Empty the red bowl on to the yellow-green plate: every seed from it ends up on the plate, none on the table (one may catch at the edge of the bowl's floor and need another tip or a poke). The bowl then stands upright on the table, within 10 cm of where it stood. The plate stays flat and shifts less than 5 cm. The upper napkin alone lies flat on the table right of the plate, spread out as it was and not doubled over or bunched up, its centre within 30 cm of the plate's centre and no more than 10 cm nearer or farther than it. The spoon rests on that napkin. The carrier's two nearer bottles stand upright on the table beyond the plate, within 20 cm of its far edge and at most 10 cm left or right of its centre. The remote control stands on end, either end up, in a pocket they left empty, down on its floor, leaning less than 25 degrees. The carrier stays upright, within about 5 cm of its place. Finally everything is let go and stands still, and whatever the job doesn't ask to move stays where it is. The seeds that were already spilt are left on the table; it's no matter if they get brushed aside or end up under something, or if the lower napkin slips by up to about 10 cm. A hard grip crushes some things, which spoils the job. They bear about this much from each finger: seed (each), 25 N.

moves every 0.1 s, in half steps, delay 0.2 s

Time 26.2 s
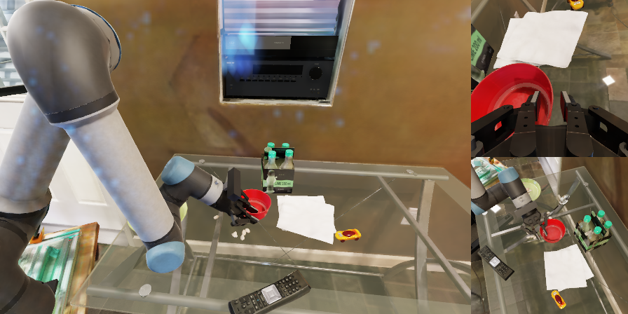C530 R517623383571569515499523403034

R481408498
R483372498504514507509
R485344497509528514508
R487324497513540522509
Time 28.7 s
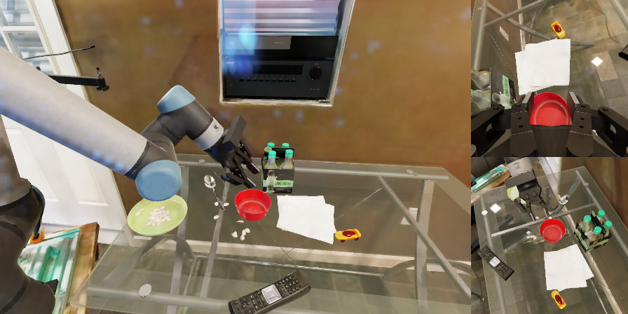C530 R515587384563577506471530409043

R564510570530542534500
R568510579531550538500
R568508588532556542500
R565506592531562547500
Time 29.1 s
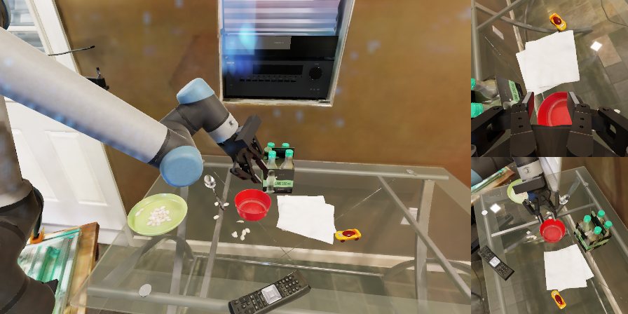C530 R522588390556583506457535417043

R559502596529568549500
R552498597527572549500
R543494595523574550500
R532492591519576549500
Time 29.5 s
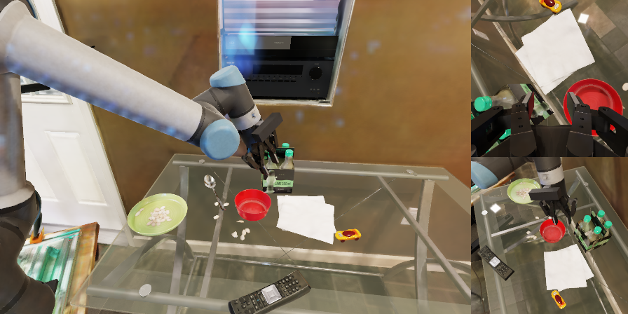C530 R531588403539592506429534439043

R523488587514576546500
R513486581510576545500
R504484575507572541500
R498484566502566538500
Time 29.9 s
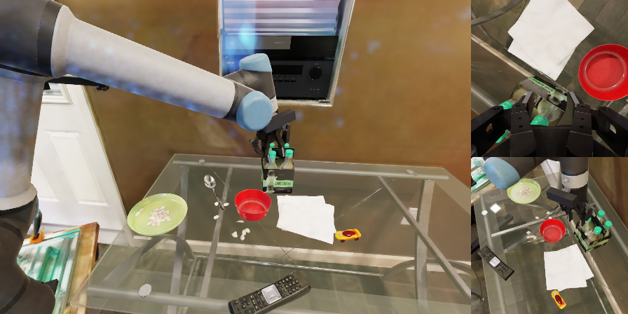C530 R535586414522598504408522467043

R492484557499560535500
R490486547498552529500
R489488535497542523500
R491492524498530517500
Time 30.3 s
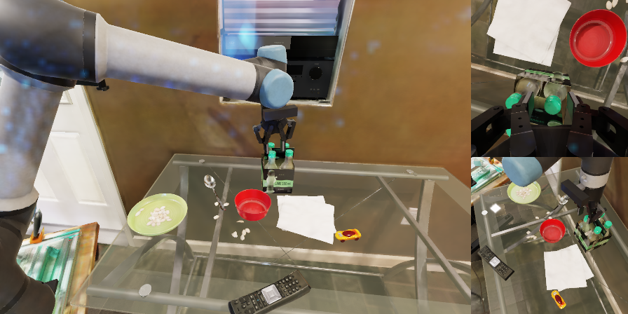C530 R535584421509600502401509490043

R493496516498520511500
R496500509497512507500
R497504505499506504500
R498506502
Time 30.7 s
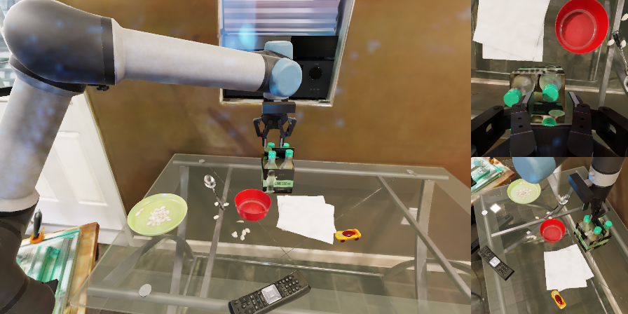C530 R534582424501600500400501505043

R498506500
R500506500
hold
hold
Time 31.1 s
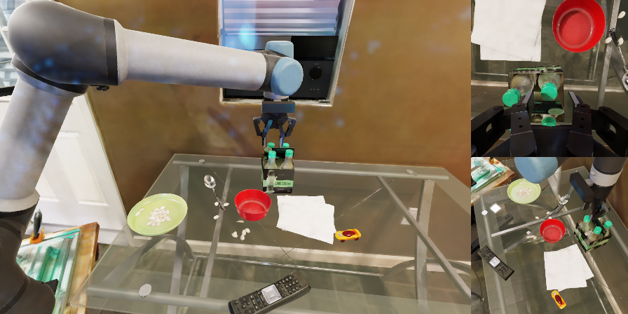C530 R533582425500600500400500507043

hold
hold
hold
hold
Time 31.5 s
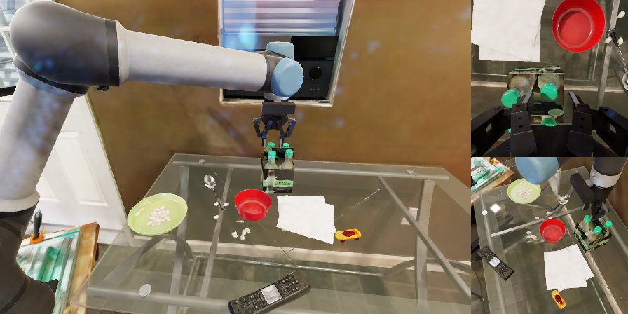C530 R533583425500600500400500507043

R502510500500494500500
R502522502500490500500
R505534503500486500500
R505536503500486500500
R502538502500488500500
R500540502500492500500
R500540500
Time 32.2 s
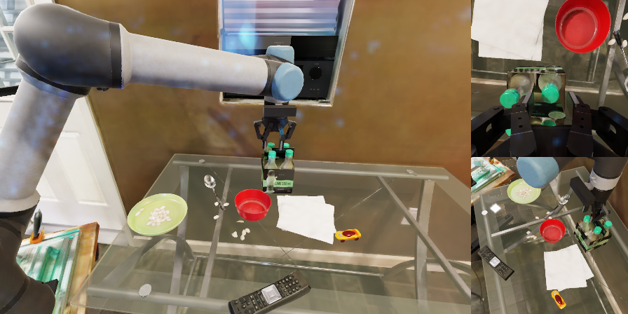C530 R534586425500600500400500502043

R498538500
R498532500
R498526498
R498520498
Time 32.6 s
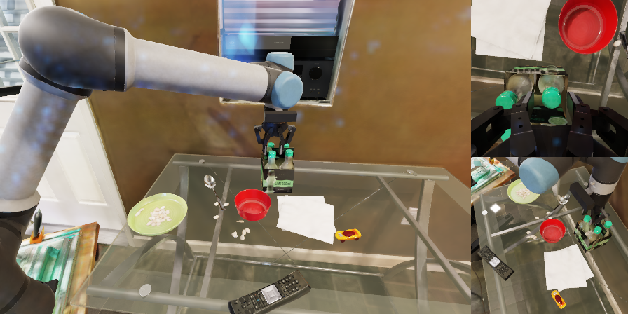C530 R534590425500600500400500499043

R498516498
R498512500500500500460
R498510500500500500460
R498508500500500500460
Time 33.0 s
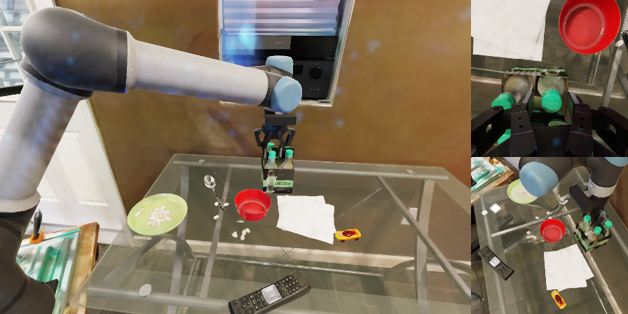C530 R534592425500600500400500499043

R498506498
R498506498500500500466
R498506498498500502476
R498492498498500502476
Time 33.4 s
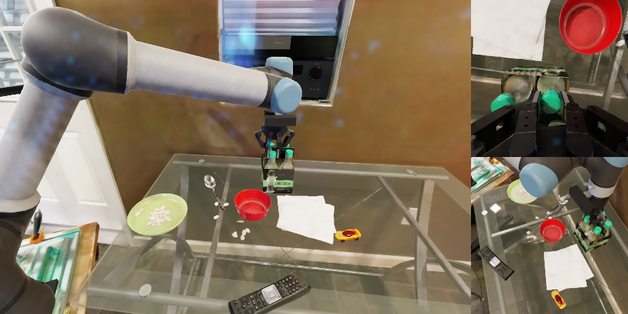C530 R534593425501600500400501499024

R498478498498500502476
R498432498
R498388500
R498348500
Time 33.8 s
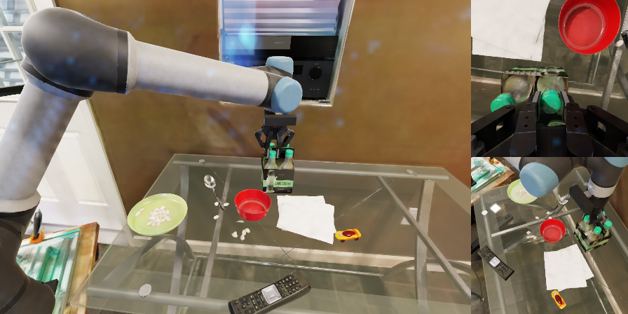C530 R534592425500600500400500499024

R500320500
R498352500
R498376498
R498402498
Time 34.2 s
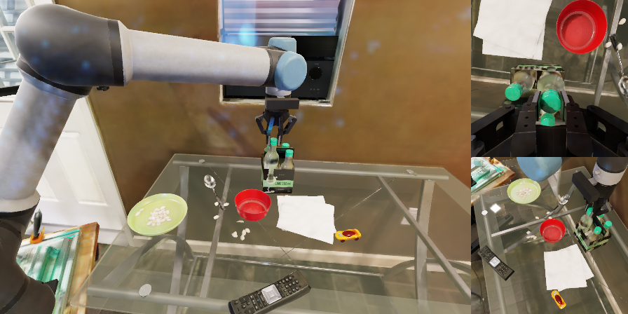C530 R534578425499600500400499499024

R489418498
R481428498
R458420497
R438412495
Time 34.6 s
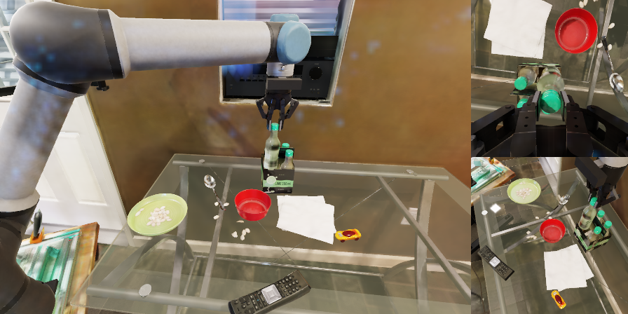C530 R534566425499600499400499499024

R446426495
R456444497
R473464498
R483478498
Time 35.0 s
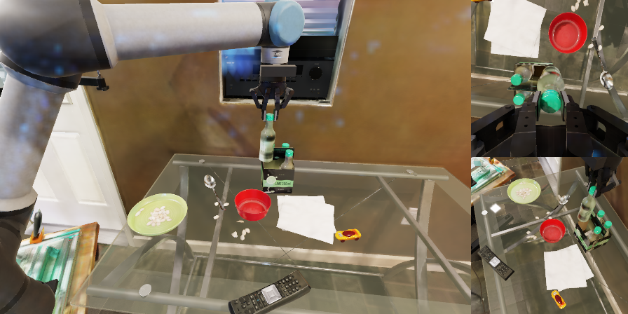C530 R529558425499600500400499499024

R491486498
R493490497
R496492499
R498494498
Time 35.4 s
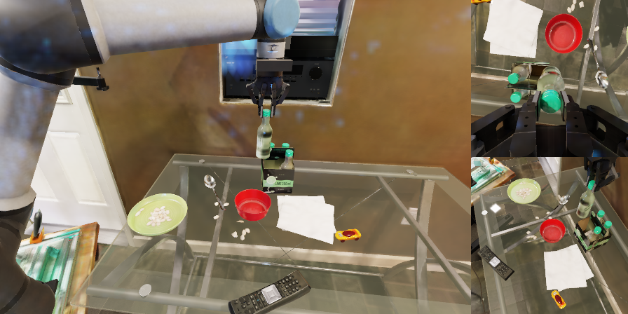C530 R526555425499600500400499499024

hold
hold
hold
hold
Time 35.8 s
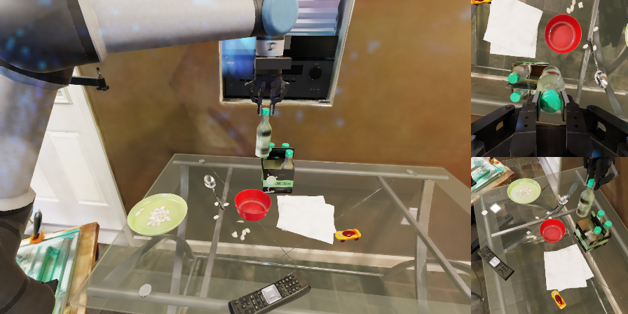C530 R526554425500600500400500499024

hold
R495504503
R479512507
R453524510
R421538515
R387554518
R356570517
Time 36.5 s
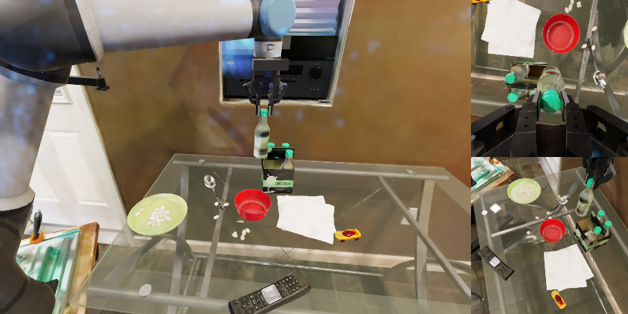C530 R523555425499600500400499499024

R328584510
R304596503
R289604490
R281608480
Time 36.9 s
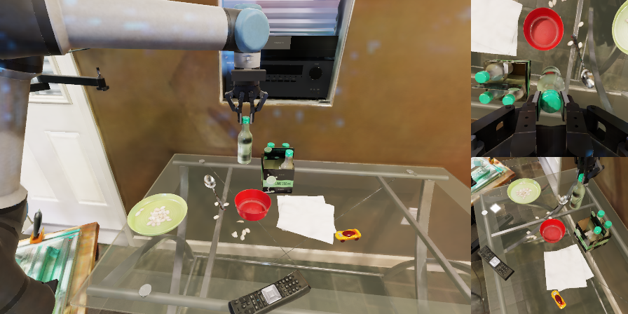C530 R508563427499600499400499499024

R283610469
R293606461
R313596457
R344582458
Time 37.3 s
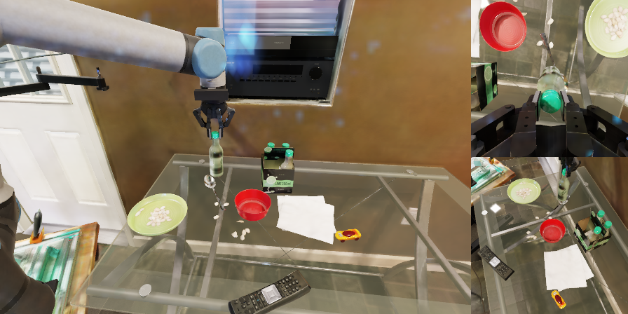C530 R479577425499600499400499499024

R382562466
R424540478
R456524487
R478512494
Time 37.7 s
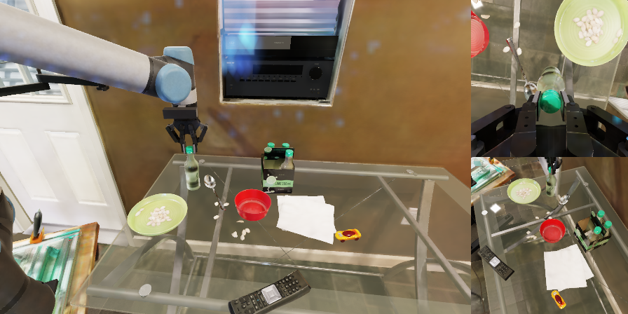C530 R461586420499600499400499499024

R491506498
R496502499
hold
hold
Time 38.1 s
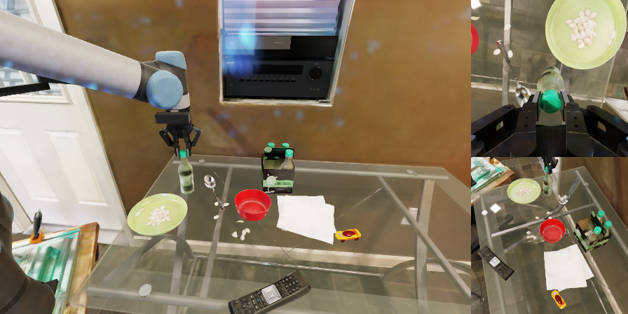C530 R459588419499600499400499499024

R500512500
R500524502
R500530502
R500534502
R500530500
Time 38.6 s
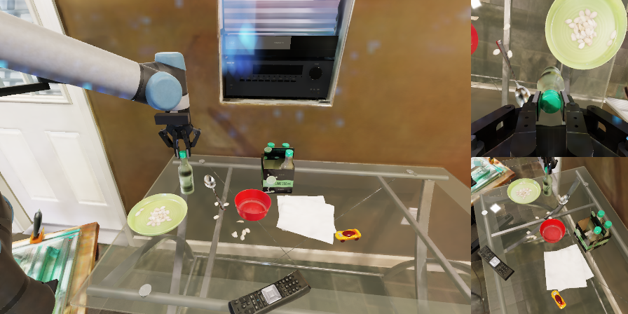C530 R458589419500600500400500499024

R500526500
R500522500
R500518500
R500514500500500500519
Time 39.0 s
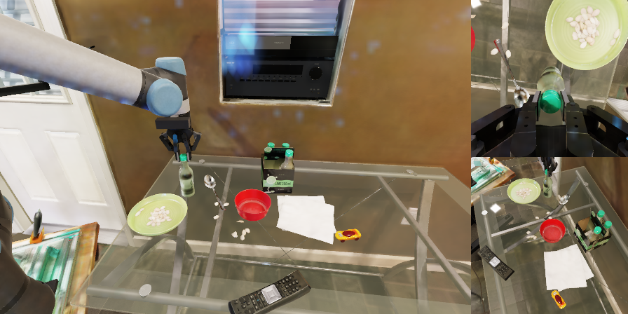C530 R458592419500600500400500499024

R500510500500500500519
R500508500500500500519
R500506500500500500519
R500490500498500500518
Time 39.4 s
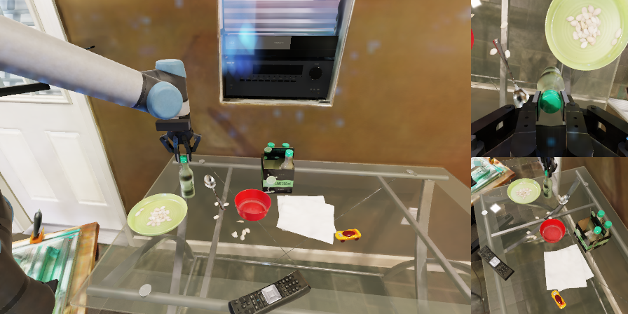C530 R458593419500600500400500499024

R500474500
R500446500
R502420500
R510406481497486495530
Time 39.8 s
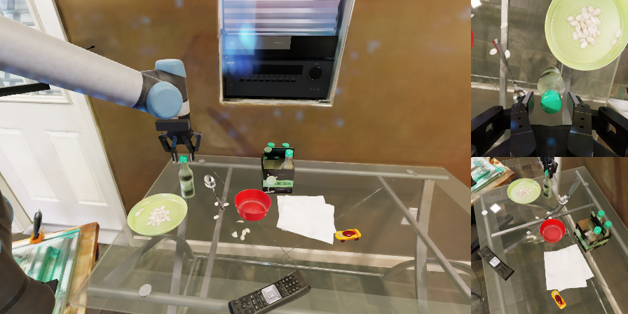C530 R458592419500600500400500499043

R519400463494472489530
R519422465494472489530
R516444470496478491530
R510466481497486495521
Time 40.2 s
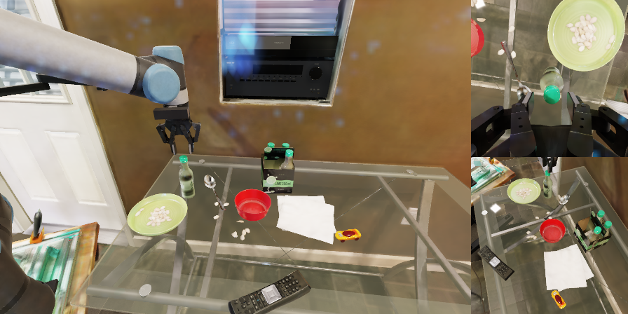C530 R459583418502600499400502494047

R508480490500492498506
R505486495
R505490497
R503492497
